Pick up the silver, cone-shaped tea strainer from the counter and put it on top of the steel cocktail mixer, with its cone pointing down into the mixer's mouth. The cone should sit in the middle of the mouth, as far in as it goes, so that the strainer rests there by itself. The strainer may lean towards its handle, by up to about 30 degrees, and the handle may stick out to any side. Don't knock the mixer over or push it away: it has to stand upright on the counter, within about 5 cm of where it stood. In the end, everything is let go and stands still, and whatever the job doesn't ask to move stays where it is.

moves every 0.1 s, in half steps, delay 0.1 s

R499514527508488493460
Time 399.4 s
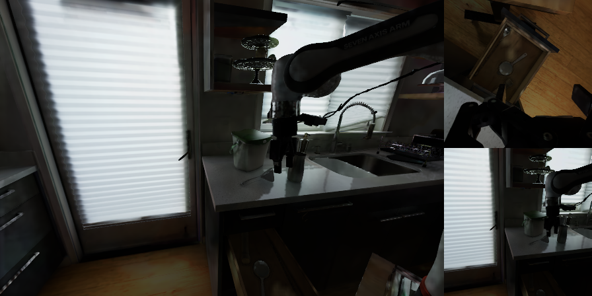C517 R554557369506598482431491428089e637475300

R498528554517476486460
R496528553516476488460
R489532565519470486460
R486532579522464485460
R487520566518470487466
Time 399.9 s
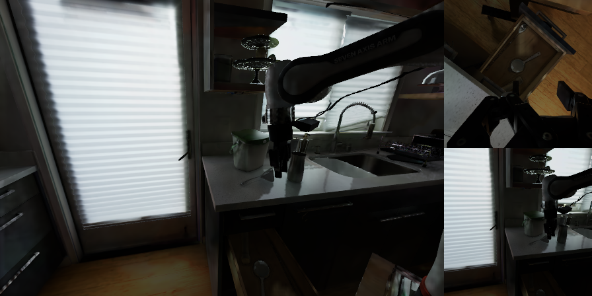C517 R555563377515599494441504419046e634475303

R484522571519468486475
R483524580522464485485
R485516565518472487495
R484520571519470486500
R483522580523464483500
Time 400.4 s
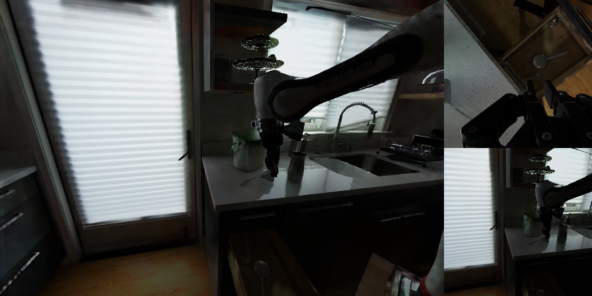C517 R554568389524597509457519412021e628475308

R487516566518470487500
R484522571519468486500
R483524580520464484500
R487516566517472486500
R487522570518470485500
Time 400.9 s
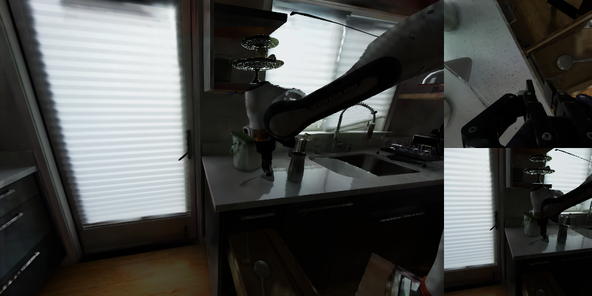C517 R552573401530592527477534409021e623476313

R485524581520464484500
R487516566518470487500
R488522571519468486500
R491526579520466484500
R494520565517472486500
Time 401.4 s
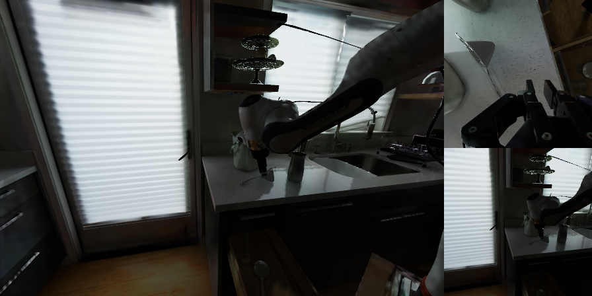C517 R550577413532584544498547412021e619477318

R496528569517470486500
R494530577520466484500
R496524562517472489500
R497530567518470487500
R497530567520470488500
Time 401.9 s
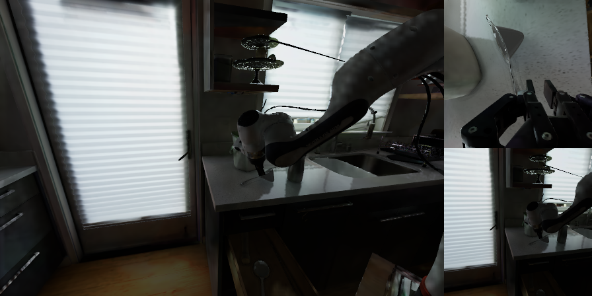C517 R549583425530575559519555419021e615479323

R499524561519476490500
R501528553513484493500
R499524547508490498500
R498520545506492501500
R496514544505494503500
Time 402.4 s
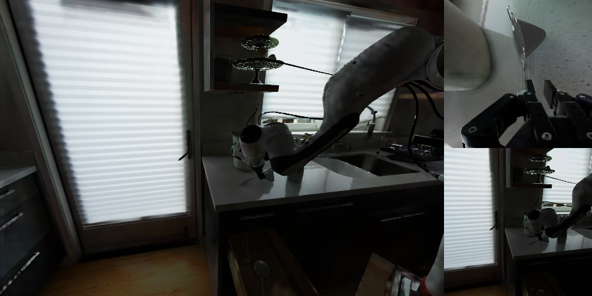C517 R550588434527569567532560426021e612481328

R496510541505496503500
R495508538
R492508535
R493508533505498503500
R493508533
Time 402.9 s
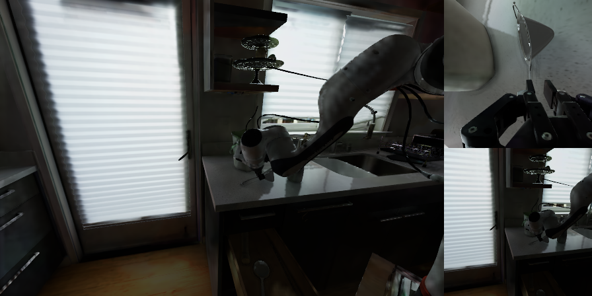C517 R550590438526568569534560428021e611482331

R495506529
R495504525
R496500520
R495498518
R496496516
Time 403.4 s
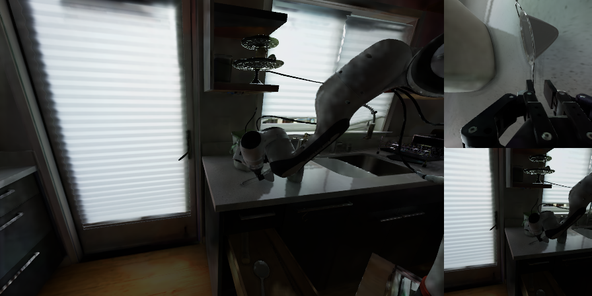C517 R550592440526567569534561428021e610483333

R494496515
R498498512
R498500508
R498500504
hold
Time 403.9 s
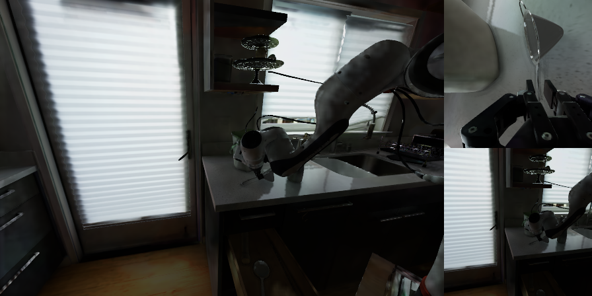C517 R549591442525567570533562429021e609483333

hold
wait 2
R505514507500496500500
R512530516
R519542524499494502500
R520548527497494501500
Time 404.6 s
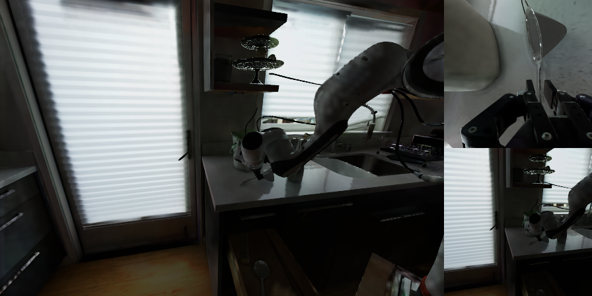C517 R550594444523566571535563430021e609484335

R518540521
R513530518
R505522516499498502500
R502516517
R503514515
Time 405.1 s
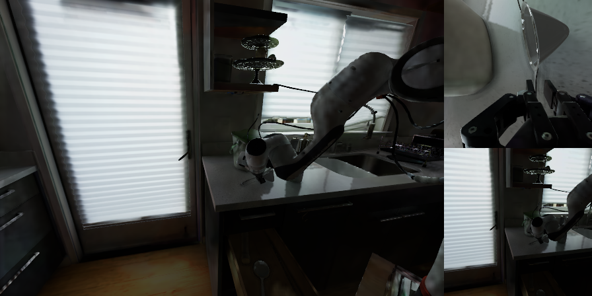C517 R552600447521568571536562430021e608486339

R505514516499498502500
R502510513
R502510513
R504510514
R501508510
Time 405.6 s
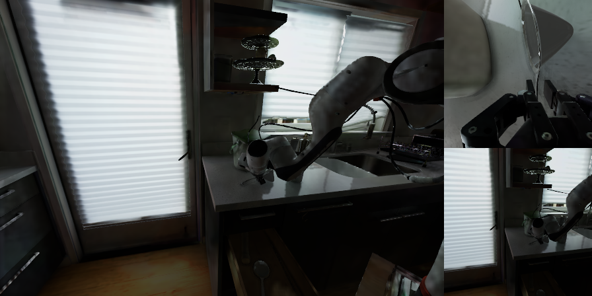C517 R553602449520568570536562430021e607487340

R501504507
R500502504
R500500504
hold
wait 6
R500500500500500500479
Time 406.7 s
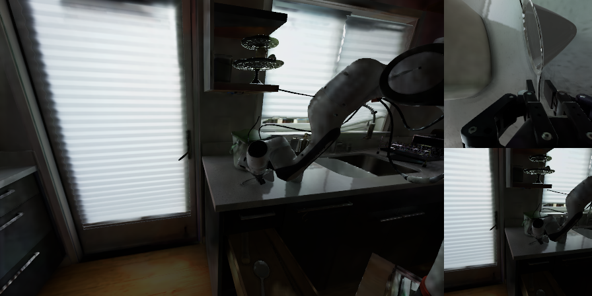C517 R553603450520568570536562430021e607487341

R500500500500500500479
R500500500500500500482
R500500500500500500492
hold
hold
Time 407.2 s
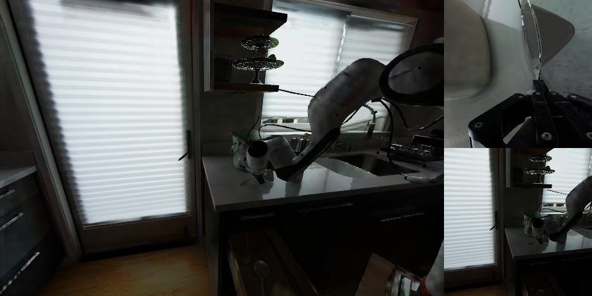C517 R553603451520568570536562430003e607487341

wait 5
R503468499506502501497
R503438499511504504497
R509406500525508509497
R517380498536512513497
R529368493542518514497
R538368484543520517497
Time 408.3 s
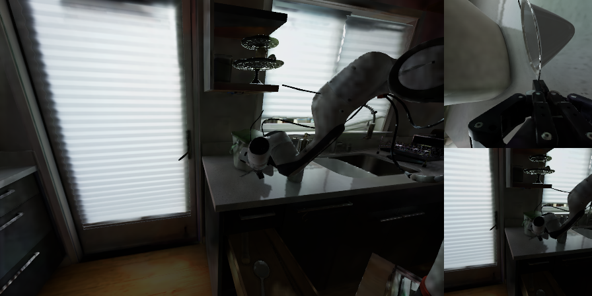C517 R553590454519559579529573438003e610485337

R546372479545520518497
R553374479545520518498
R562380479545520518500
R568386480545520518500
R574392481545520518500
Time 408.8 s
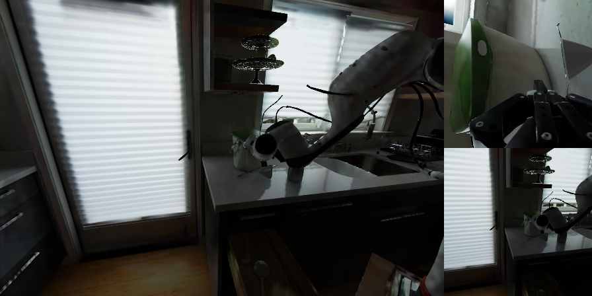C517 R560569455522538590513590459000e615480329

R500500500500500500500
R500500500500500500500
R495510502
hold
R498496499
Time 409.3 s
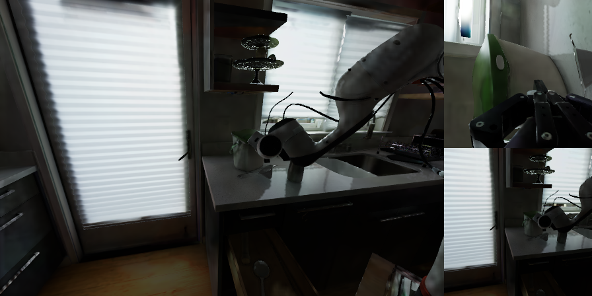C517 R562565456523533591510593464000e617479326

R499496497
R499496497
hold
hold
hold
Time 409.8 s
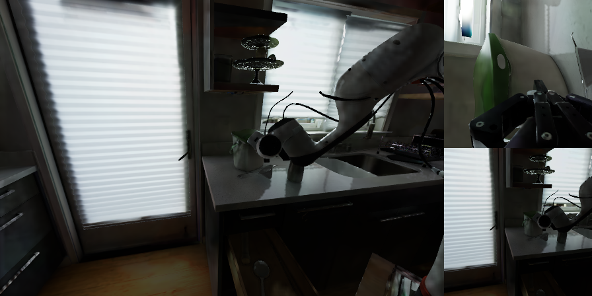C517 R562565456523533592510593464000e617479326

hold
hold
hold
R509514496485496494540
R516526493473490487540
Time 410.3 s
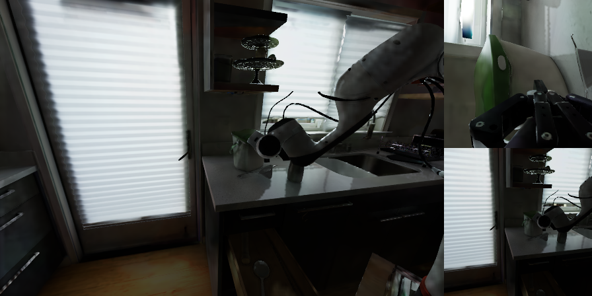C517 R562565456524533591510593463003e617479326

R521534491461484483540
R524534493458480481536
R528530495455480482527
R528528495455478482517
R524528497455478482508
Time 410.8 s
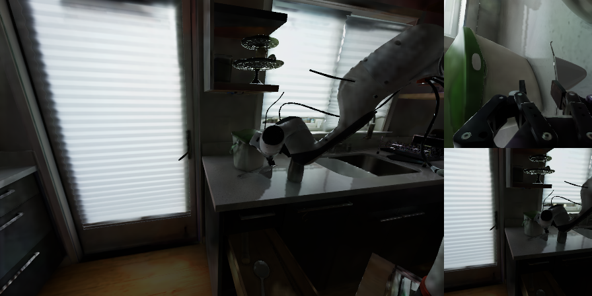C517 R567573454523554581524578442049e619479327

R519526499460478485500
R513520501470482488500
R506516506477484492500
R504516509482488495500
R502518513486488497500
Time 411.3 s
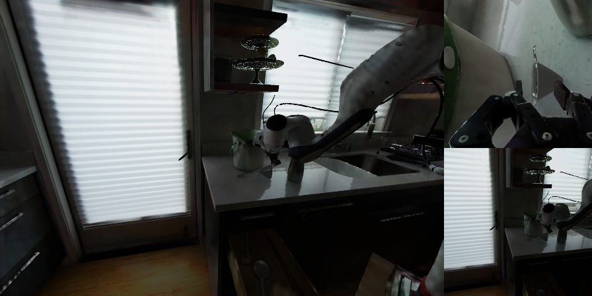C517 R570578454523568570536561429048e620479328

R502518517486490497500
R502520517488490498500
R501518519488490498500
R499512518491492500500
R497508514495492502500
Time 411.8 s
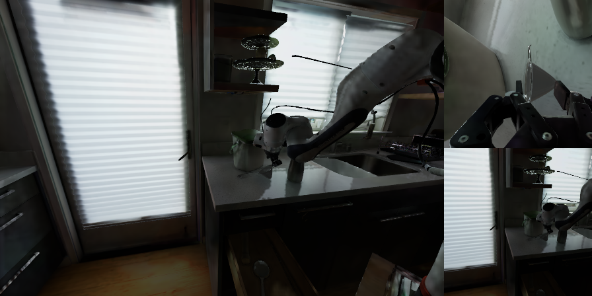C517 R572581455523572565540555426048e619479330

R496502511498494504500
R497500510498494504500
R497500510
R497500510
R498500508
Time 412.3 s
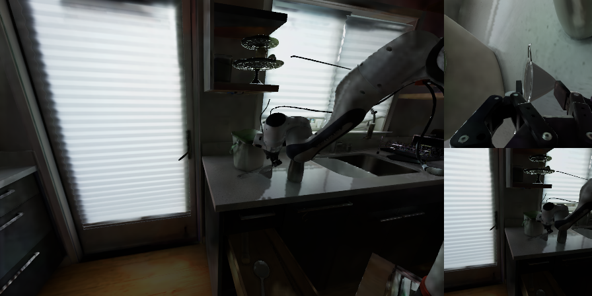C517 R571581456521573565541554426048e619480330

R498500504
hold
R496500498
R496500498
hold
